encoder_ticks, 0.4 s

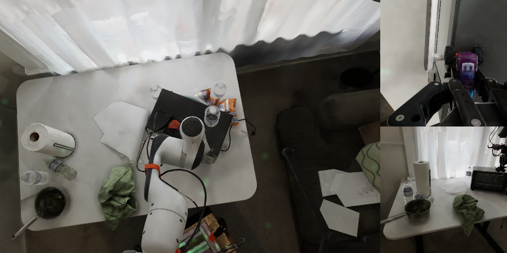R joints -29 9 -15 -118 2 128 94, 421 -399 245, 0 0 -100, 67 -74 0, 25. Camera 261 -321 1553, 17 -7 -98, -52 -85 -2
1715,2156,1880,708,2075,3504,3113,25

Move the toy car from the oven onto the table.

1723,2119,1879,709,2060,3464,3128,0
